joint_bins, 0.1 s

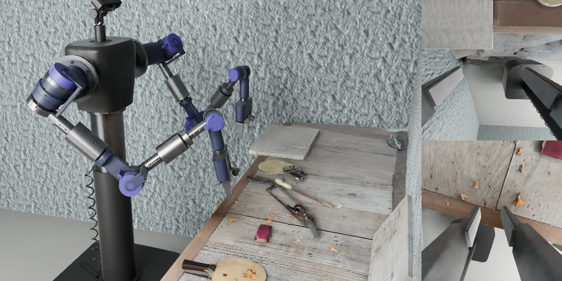R joints 139 -91 -102 -78 9 112 14, 530 -126 76, 21 6 -98, 26 -97 0, 30. L joints 58 82 -91 -108 -12 140 -19, 416 473 105, 0 2 -100, -1 -100 -2, 89. Camera 1009 -1686 881, -31 89 -34, 94 33 0

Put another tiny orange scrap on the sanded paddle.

131 121 123 135 128 124 127 86 128 128 128 128 128 128 128 253
